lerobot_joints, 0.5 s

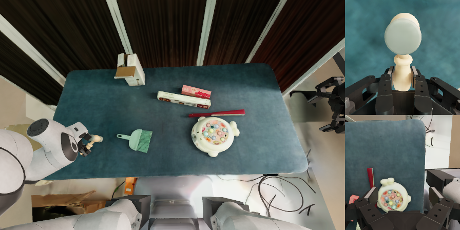R joints -7 -34 -16 -133 -10 100 26, 337 -428 412, 0 -2 -100, -100 -2 0, 85. L joints 8 4 28 -162 3 166 30, 297 476 54, -1 5 -100, -66 -75 -3, 28. Camera 131 -4 849, 42 3 -91, 2 -100 -3
{"right_j1.pos": -7.1, "right_j2.pos": -34.3, "right_j3.pos": -15.7, "right_j4.pos": -132.9, "right_j5.pos": -9.9, "right_j6.pos": 99.8, "right_j7.pos": 25.5, "right_grip.pos": 100, "left_j1.pos": 7.7, "left_j2.pos": 3.7, "left_j3.pos": 28.3, "left_j4.pos": -161.8, "left_j5.pos": 2.7, "left_j6.pos": 166.2, "left_j7.pos": 29.7, "left_grip.pos": 33}

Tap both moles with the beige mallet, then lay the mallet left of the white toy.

{"right_j1.pos": -7.1, "right_j2.pos": -34.3, "right_j3.pos": -15.7, "right_j4.pos": -132.9, "right_j5.pos": -9.9, "right_j6.pos": 99.8, "right_j7.pos": 25.5, "right_grip.pos": 100, "left_j1.pos": 10.1, "left_j2.pos": 8.8, "left_j3.pos": 23.9, "left_j4.pos": -160.6, "left_j5.pos": -5.5, "left_j6.pos": 169.7, "left_j7.pos": 35.6, "left_grip.pos": 0}
